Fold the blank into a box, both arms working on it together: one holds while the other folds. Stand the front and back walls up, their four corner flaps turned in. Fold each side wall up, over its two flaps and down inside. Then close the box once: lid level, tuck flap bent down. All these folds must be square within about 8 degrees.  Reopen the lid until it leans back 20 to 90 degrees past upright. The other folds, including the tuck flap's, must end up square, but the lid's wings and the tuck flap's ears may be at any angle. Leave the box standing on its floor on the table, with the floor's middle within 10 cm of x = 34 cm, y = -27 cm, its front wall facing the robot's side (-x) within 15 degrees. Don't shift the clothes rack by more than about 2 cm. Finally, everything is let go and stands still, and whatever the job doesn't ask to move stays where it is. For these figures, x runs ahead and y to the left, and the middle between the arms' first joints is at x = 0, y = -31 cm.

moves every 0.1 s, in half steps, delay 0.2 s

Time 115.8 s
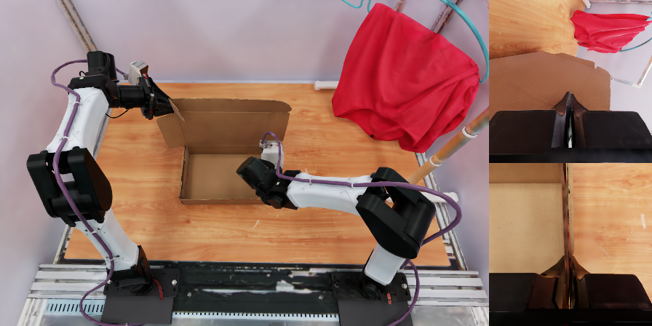C560 R513706352500570571600499502008 L454651381583542537540409514000

R498504499 L484486510527500513500
L485484512527500513500
L485482512527498513500
L487480513525498513500
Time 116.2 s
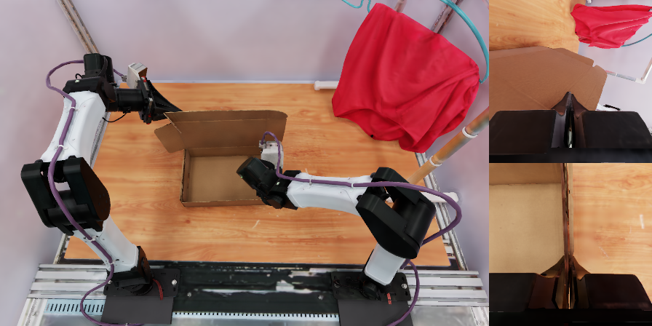C560 R513706352500570571600498502008 L454650377583543537541410511000

L490478511522498509500
L494480508517500506500
L497488505510500503500
L500496504
